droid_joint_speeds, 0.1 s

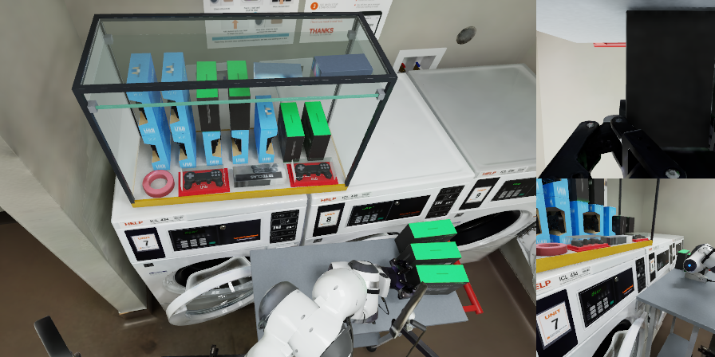R joints -40 27 -11 -115 -123 130 150, 371 -648 -116, -2 -98 -19, 100 -3 0, 60. Camera 4 -12 1028, 58 -8 -81, -5 -100 7

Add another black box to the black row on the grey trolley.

[0.00, 0.00, 0.00, 0.00, 0.00, 0.00, 0.00, 0.16]
